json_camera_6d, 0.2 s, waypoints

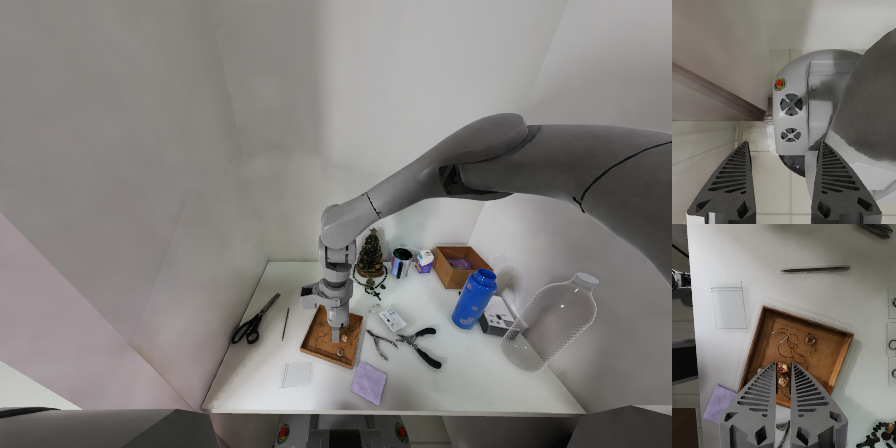R -1 349 607, 0 87 50, 1 -50 87, 23. L -198 770 513, 0 76 65, 100 0 0, 119. Base. Camera 631, 0 -87 -50
{"right": {"position": [-0.001, 0.349, 0.607], "rotation": [-1.000, -0.003, 0.006, 0.006, -0.496, 0.868], "gripper": 0.023}, "left": {"position": [-0.198, 0.770, 0.513], "rotation": [-0.005, -0.646, 0.764, 1.000, -0.004, 0.003], "gripper": 0.119}, "base": [0.000, 0.000, 0.000]}

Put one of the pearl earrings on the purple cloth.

{"right": {"position": [-0.001, 0.349, 0.608], "rotation": [-1.000, -0.003, 0.005, 0.006, -0.498, 0.867], "gripper": 0.032}, "left": {"position": [-0.198, 0.770, 0.513], "rotation": [-0.004, -0.645, 0.764, 1.000, -0.004, 0.002], "gripper": 0.119}, "base": [0.000, 0.000, 0.000]}
